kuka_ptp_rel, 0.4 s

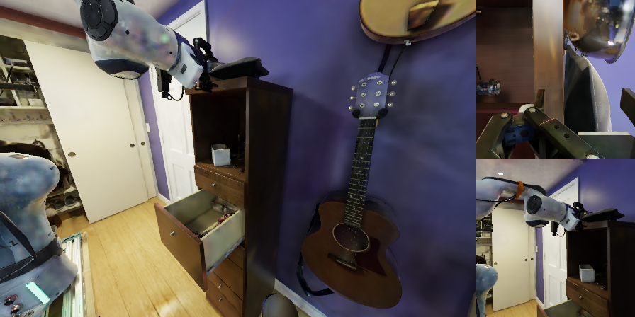R joints 46 -56 -45 -140 48 180 8, 547 -127 620, 95 32 -4, 4 0 100, 76. Camera 163 -601 489, 69 66 -30, 69 -73 0

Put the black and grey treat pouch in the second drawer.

PTP_REL {A1 -0.02, A2 0.20, A3 0.10, A4 0.18, A5 0.66, A6 -0.08, A7 -0.47}
GRIP(76.2)
